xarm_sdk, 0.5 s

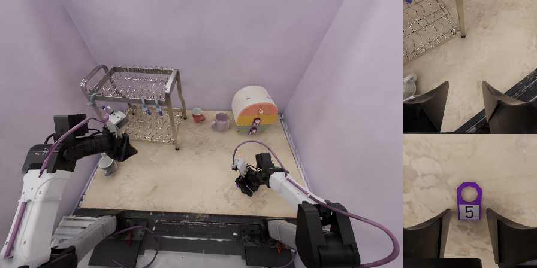R 215 -246 23, 26 42 -87, 84 -55 -1, 59. L 238 244 307, 66 -47 -58, -58 -81 1, 55. Camera -91 -47 801, 63 4 -78, 4 -100 -1
right.set_servo_cartesian([214.7, -245.7, 23.4, -179.3, -29.4, 56.3])
right.set_gripper_position(566)
left.set_servo_cartesian([238.2, 243.8, 307.0, 179.4, -54.2, -35.0])
left.set_gripper_position(529)

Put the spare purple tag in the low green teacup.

right.set_servo_cartesian([216.5, -244.2, 19.3, -179.3, -29.4, 56.1])
right.set_gripper_position(569)
left.set_servo_cartesian([238.1, 243.6, 307.2, 179.4, -54.2, -35.0])
left.set_gripper_position(528)
